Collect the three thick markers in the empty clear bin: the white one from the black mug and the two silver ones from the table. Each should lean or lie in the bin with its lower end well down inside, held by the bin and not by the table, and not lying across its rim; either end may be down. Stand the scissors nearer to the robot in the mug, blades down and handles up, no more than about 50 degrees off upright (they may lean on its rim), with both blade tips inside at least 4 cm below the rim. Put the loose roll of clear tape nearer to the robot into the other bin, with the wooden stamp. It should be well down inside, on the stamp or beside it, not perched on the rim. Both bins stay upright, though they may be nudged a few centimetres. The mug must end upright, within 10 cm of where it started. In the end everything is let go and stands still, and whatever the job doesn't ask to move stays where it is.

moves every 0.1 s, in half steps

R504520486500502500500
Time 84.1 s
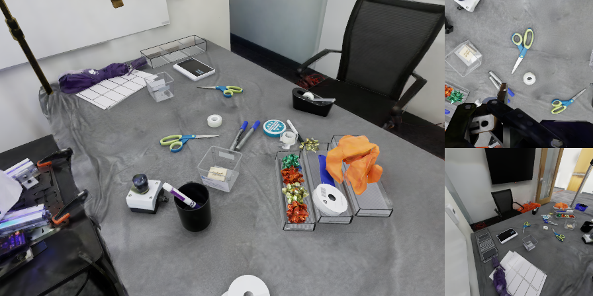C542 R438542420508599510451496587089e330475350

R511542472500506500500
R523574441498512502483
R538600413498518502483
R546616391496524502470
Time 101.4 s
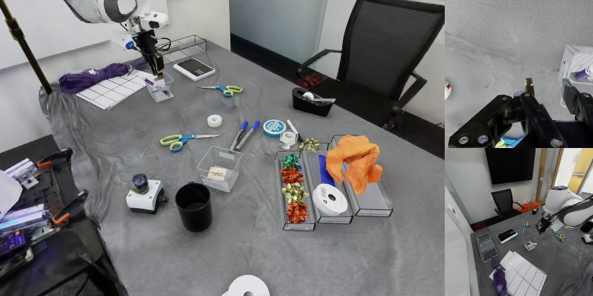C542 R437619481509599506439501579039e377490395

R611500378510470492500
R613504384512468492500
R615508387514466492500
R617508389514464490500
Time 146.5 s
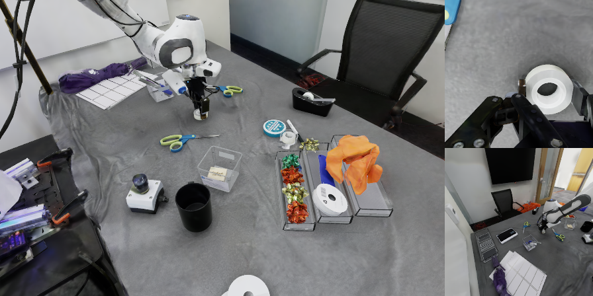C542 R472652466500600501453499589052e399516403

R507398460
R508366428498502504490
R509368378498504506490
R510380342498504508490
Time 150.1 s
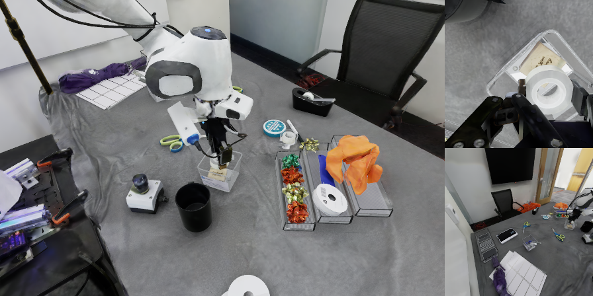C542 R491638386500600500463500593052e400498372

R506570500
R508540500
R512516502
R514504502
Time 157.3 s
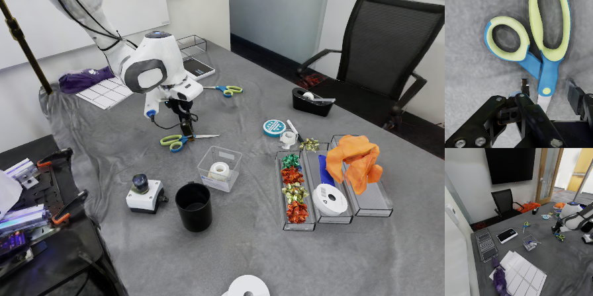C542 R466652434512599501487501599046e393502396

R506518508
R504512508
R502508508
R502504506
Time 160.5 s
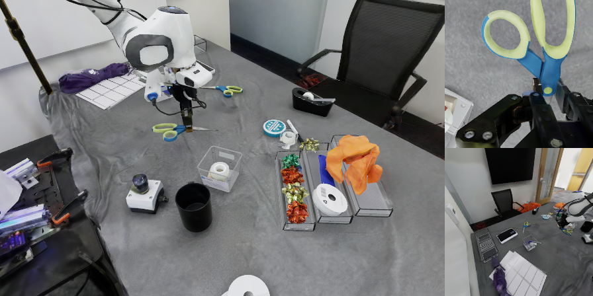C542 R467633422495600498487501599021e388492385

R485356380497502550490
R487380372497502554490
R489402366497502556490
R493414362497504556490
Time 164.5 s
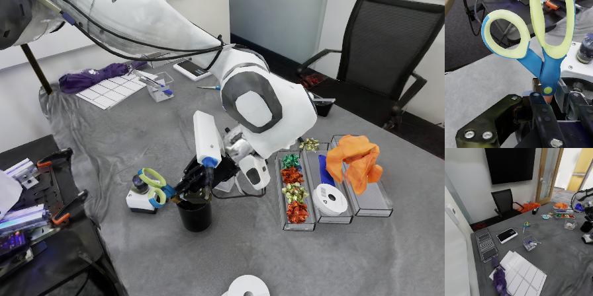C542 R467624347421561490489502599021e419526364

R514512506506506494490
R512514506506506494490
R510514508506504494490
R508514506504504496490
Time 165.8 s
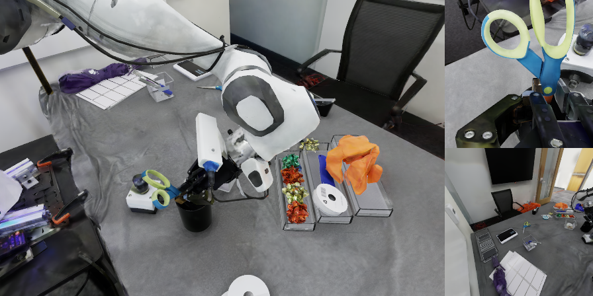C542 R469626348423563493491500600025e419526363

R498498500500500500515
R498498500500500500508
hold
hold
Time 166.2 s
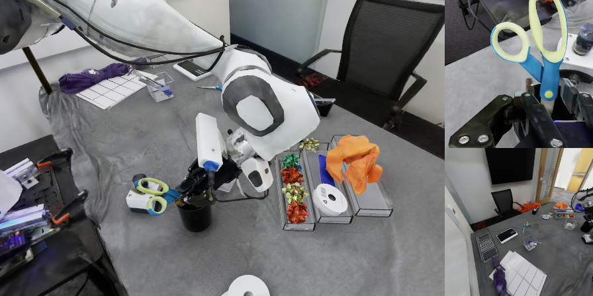C542 R469626348423563493491500600036e419526363

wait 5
R516474500
R534450503
R548410503502500484512
R554382503503500470512
R540370503505500454526
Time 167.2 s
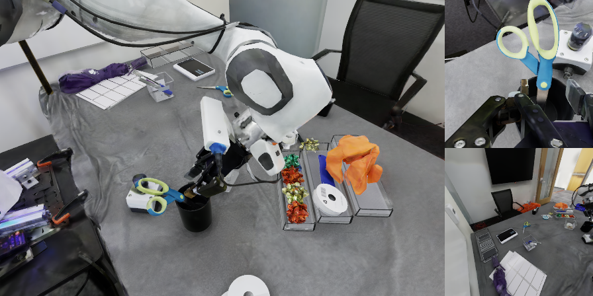C542 R477615349429570493491501600048e417521363

R522368502507500440517
R496388504507500448522
R470408505507500458513
R460448507505500476500
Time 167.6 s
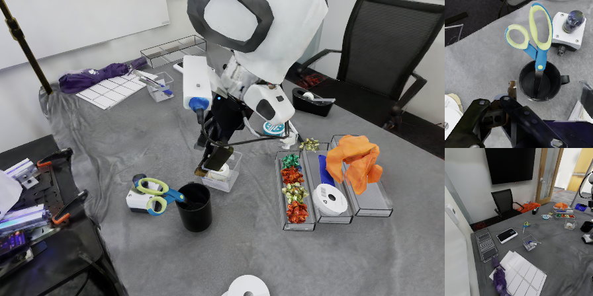C542 R483597348450587496491500600071e405502362

R462484507502498488500
R470506505
R480516504
R486514502
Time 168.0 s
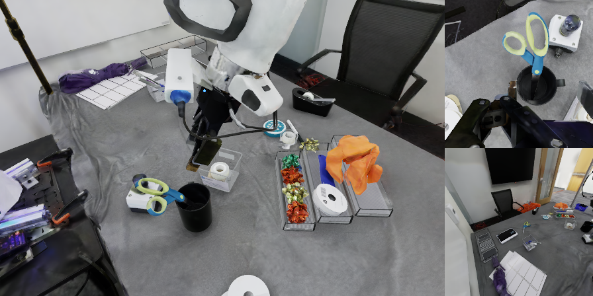C542 R480596349453588497491499600071e399496362

R490508502
R492502502
R494496500
R498494500
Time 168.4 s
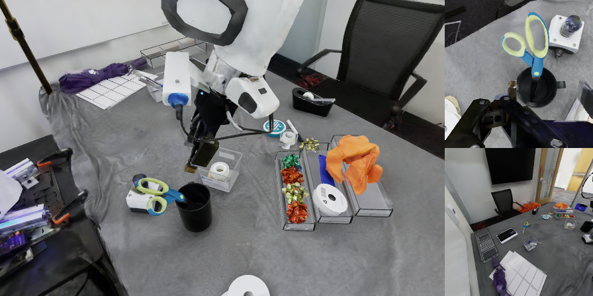C542 R478597350453588496491500600071e398496362

R500496498
hold
hold
hold
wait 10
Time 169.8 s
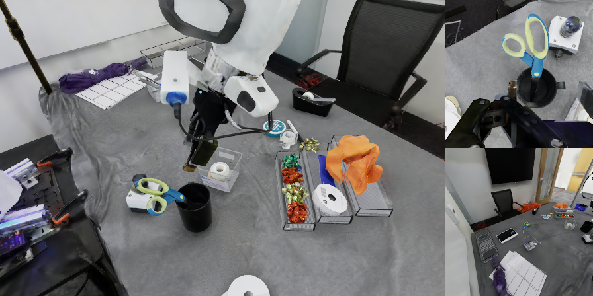C542 R478597349453588496491499600071e398495362

hold
hold
hold
hold
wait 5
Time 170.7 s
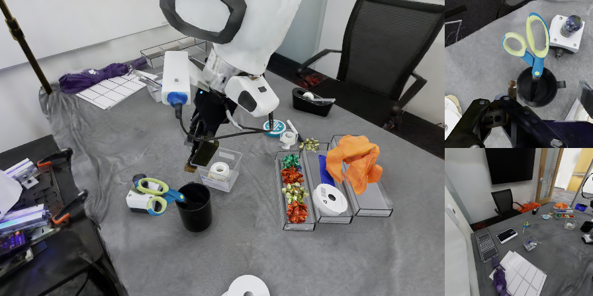C542 R479597349454589496490500600071e398495362

hold
hold
hold
hold
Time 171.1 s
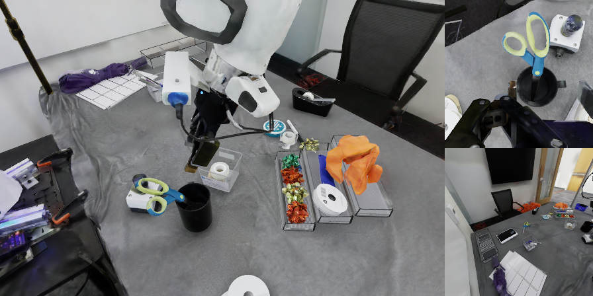C542 R479597349454589496490500600071e398495362

hold
hold
hold
hold
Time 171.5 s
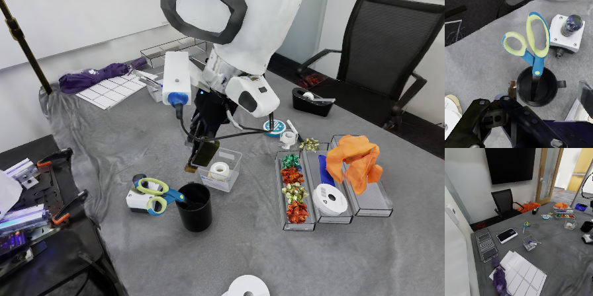C542 R479597349454589496490500600071e398495362

done
